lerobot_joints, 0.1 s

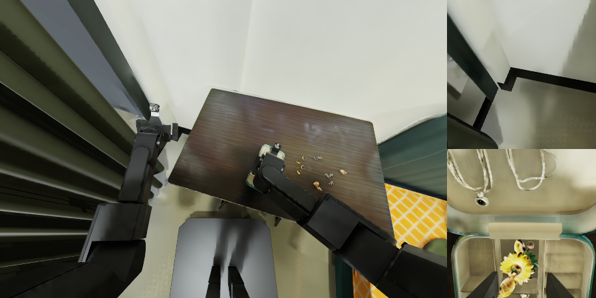R joints -12 15 51 -92 -27 -78 69, 434 -143 44, 18 -11 -98, -48 -88 0, 32. L joints 6 -9 0 86 -1 0 -36, 605 280 132, 83 11 -55, 2 -99 -17, 99. Torso joints 13. Base. Camera 215 27 643, 48 -1 -88, 1 -100 2
{"right_j1.pos": -11.9, "right_j2.pos": 15.3, "right_j3.pos": 51.0, "right_j4.pos": -92.3, "right_j5.pos": -27.3, "right_j6.pos": -78.1, "right_j7.pos": 69.1, "right_grip.pos": 32, "left_j1.pos": 5.6, "left_j2.pos": -9.0, "left_j3.pos": 0.4, "left_j4.pos": 86.3, "left_j5.pos": -0.8, "left_j6.pos": -0.2, "left_j7.pos": -35.8, "left_grip.pos": 99, "t1.pos": 13.5, "forward.pos": 0.0, "left.pos": 0.0, "turn_left.pos": 0.0}

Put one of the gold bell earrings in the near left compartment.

{"right_j1.pos": -11.9, "right_j2.pos": 15.3, "right_j3.pos": 51.0, "right_j4.pos": -92.3, "right_j5.pos": -27.7, "right_j6.pos": -78.1, "right_j7.pos": 69.1, "right_grip.pos": 31, "left_j1.pos": 5.6, "left_j2.pos": -9.0, "left_j3.pos": 0.4, "left_j4.pos": 86.3, "left_j5.pos": -0.8, "left_j6.pos": -0.2, "left_j7.pos": -35.8, "left_grip.pos": 99, "t1.pos": 13.5, "forward.pos": 0.0, "left.pos": 0.0, "turn_left.pos": 0.0}
